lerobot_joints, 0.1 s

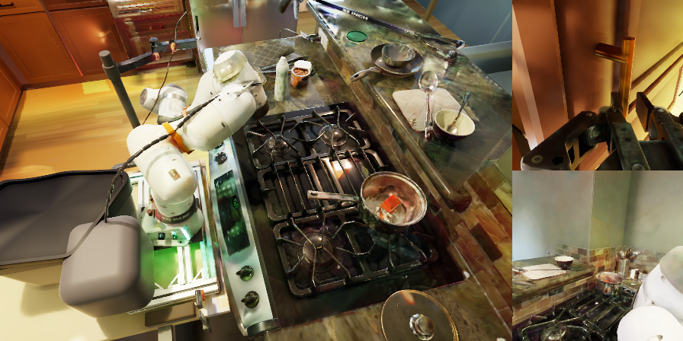R joints 25 74 62 -126 -123 92 63, 115 531 71, 61 21 -77, -78 -1 -62, 21. Camera 144 -530 1105, 12 58 -80, 98 -20 0
{"j1.pos": 25.5, "j2.pos": 73.9, "j3.pos": 61.6, "j4.pos": -126.3, "j5.pos": -123.0, "j6.pos": 92.0, "j7.pos": 62.7, "grip.pos": 23}

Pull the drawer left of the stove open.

{"j1.pos": 24.3, "j2.pos": 76.1, "j3.pos": 63.2, "j4.pos": -126.8, "j5.pos": -121.7, "j6.pos": 95.0, "j7.pos": 62.3, "grip.pos": 23}
